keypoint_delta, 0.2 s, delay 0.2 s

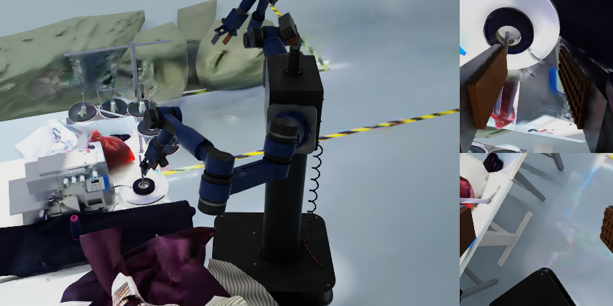R -52 954 2261, -56 83 5, 57 34 75, 75. L -288 1133 1554, -36 87 34, -65 2 -76, 34. Base. Camera 1417, 0 56 83, 100 0 0

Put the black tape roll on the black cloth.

R500500500 L469574510505490546533489526
